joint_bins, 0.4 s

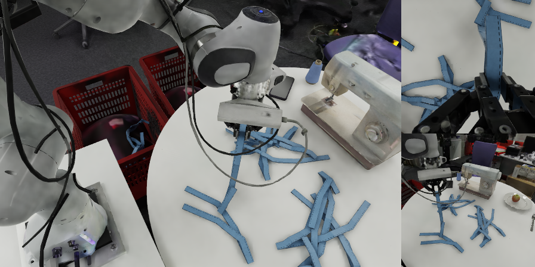R joints -34 -6 27 -137 2 132 -58, 481 -65 251, 0 -2 -100, -76 65 -2, 20. Camera 144 -432 843, 31 55 -77, 87 -49 0

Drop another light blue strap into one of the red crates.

146 99 134 151 140 80 147 0
